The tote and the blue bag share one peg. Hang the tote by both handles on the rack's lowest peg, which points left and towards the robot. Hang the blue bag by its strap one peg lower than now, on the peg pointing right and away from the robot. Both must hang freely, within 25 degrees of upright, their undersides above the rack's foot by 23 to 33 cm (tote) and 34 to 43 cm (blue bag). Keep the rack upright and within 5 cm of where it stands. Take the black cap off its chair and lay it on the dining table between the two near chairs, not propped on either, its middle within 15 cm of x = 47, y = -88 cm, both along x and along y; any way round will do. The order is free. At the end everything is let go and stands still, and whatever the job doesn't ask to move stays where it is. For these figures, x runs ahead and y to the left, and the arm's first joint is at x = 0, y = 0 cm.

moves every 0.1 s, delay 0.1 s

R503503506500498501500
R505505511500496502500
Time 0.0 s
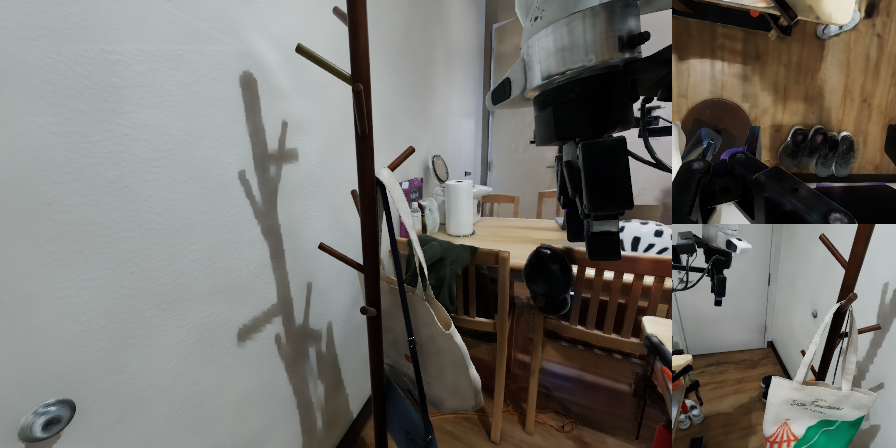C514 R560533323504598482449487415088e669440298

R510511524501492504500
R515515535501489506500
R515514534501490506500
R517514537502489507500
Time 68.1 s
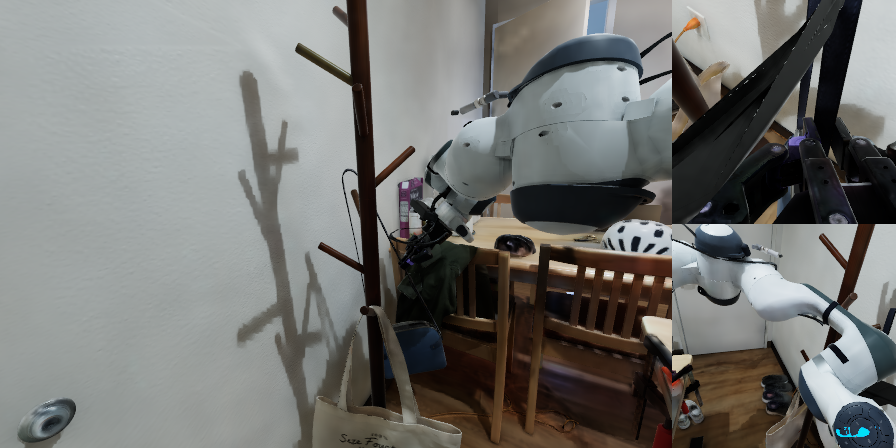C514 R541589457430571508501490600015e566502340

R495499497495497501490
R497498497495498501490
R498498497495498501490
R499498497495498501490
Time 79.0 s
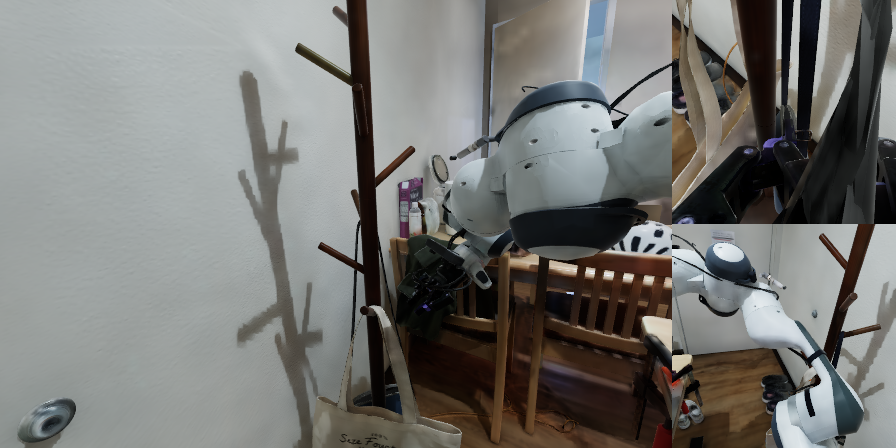C514 R543613436421560490484495599044e566511344

hold
hold
hold
hold
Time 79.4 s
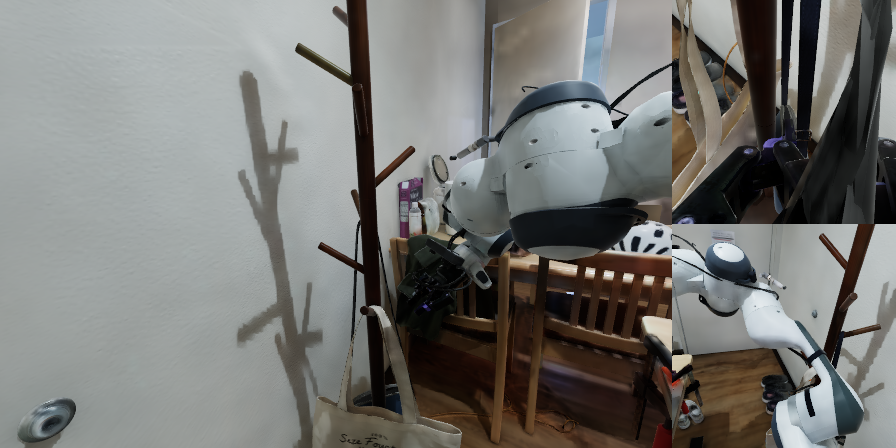C514 R543613436421560490484495599044e566511344

hold
hold
hold
hold
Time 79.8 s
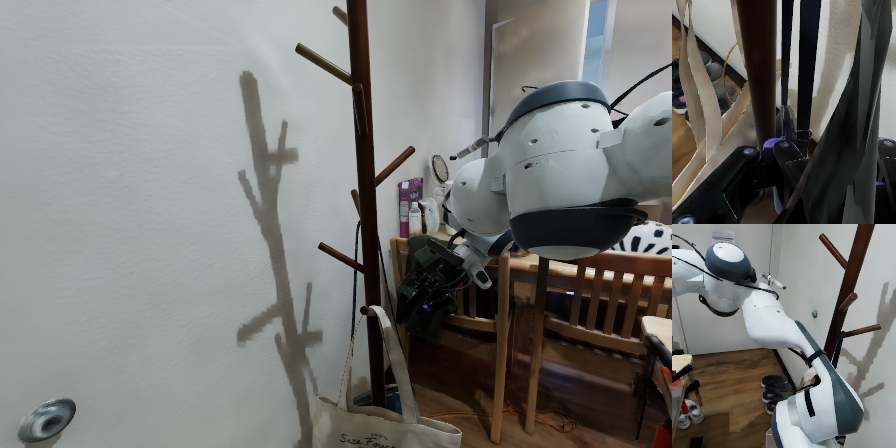C514 R543613436421560490484495599044e566511344

done
